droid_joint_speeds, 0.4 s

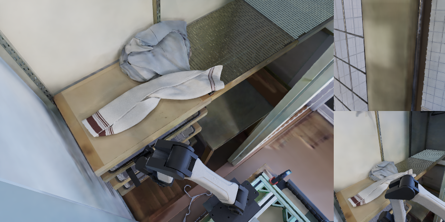R joints 30 143 47 52 26 -69, 405 109 -144, 78 -5 -62, 62 -1 78, 36. Camera 76 256 920, 37 -28 -89, -60 -80 0

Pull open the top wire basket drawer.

[0.00, 0.00, 0.01, -0.03, 0.00, 0.01, 0.49]
